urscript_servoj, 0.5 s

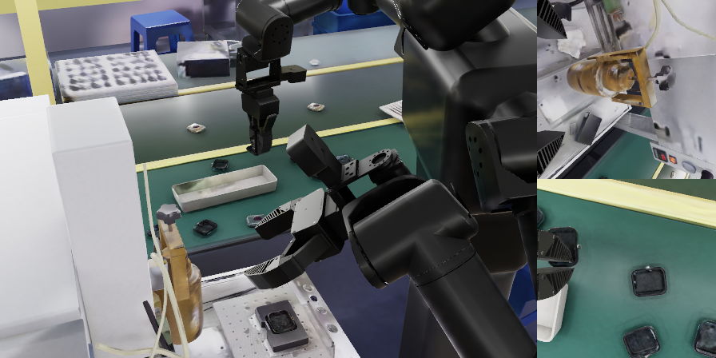R joints 72 -102 -67 -111 100 -80 -9, 331 -429 56, -1 0 -100, -55 83 0, 5. L joints 3 48 22 -154 127 62 79, 363 219 231, 80 -15 -58, -17 -99 1, 94. Camera 353 897 765, -3 -86 -51, -100 3 0
servoj([1.2488, -1.7730, -1.1776, -1.9414, 1.7480, -1.3920, -0.1562]) # right
rq_move(240) # right
servoj([0.0564, 0.8301, 0.3773, -2.6946, 2.2162, 1.0778, 1.3774]) # left
rq_move(0) # left

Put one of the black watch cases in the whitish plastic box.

servoj([1.1730, -1.9101, -1.0375, -1.8667, 0.9702, -1.2496, 0.5538]) # right
rq_move(255) # right
